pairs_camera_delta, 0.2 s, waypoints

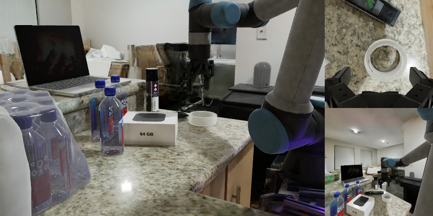R 126 -65 1129, 0 97 24, 71 -17 68, 85. Camera 325, 0 -97 -24

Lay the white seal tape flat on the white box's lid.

position x=+49 y=+56 z=+55 rotation rx=-0.4 ry=-2.6 rz=-0.6
